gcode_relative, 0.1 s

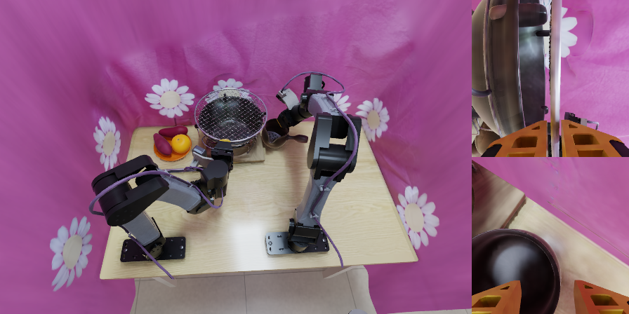R 448 -246 117, 47 29 -83, 57 -82 4, 33. L 295 -10 176, 99 -16 -4, 4 -1 100, 5. Camera -199 -13 848, 54 -4 -84, -5 -100 1

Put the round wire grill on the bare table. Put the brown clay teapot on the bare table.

T1 G91 G1 X0.9 Y0.2 Z-4.4 A-0.3 B0.0 C-0.1 S33.1
T2 G91 G1 X0.0 Y0.0 Z0.0 A0.0 B0.0 C0.0 S0.0
